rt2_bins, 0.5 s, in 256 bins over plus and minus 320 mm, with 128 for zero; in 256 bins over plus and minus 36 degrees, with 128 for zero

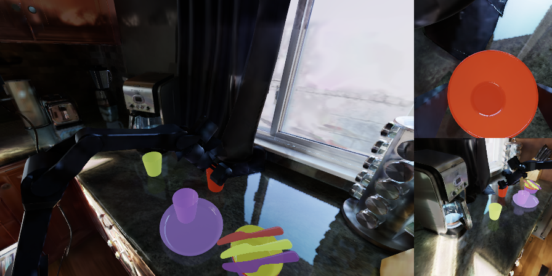R 533 -99 85, 62 -12 -77, -18 -98 0, 74. Camera 139 -385 478, 68 57 -47, 65 -76 2

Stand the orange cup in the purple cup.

0 128 128 138 128 128 128 55
